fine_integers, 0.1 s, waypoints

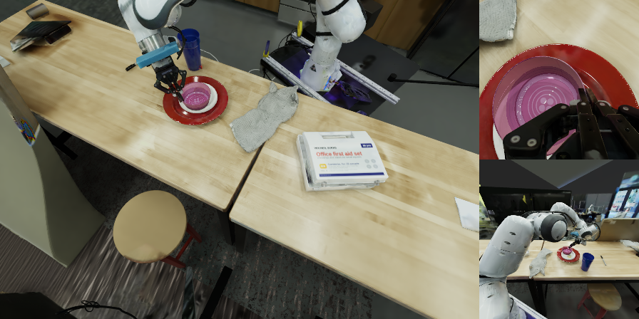R 635 -176 72, 4 60 -80, 92 -33 -20, 4. Camera 875 428 724, -32 -36 -88, -75 66 1
63492,-17589,7204,-21534,-14118,-5202,429

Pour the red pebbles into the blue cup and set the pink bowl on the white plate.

63069,-17382,7053,-21655,-14053,-4983,46
